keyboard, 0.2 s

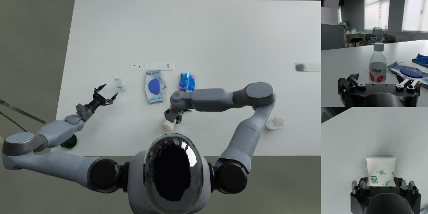R 77 1207 286, -8 99 -10, -87 -3 50, 66. L -287 1120 463, 59 21 78, 80 0 -60, 94. Camera 1227, 1 96 30, 100 -1 0

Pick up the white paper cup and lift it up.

R> x41
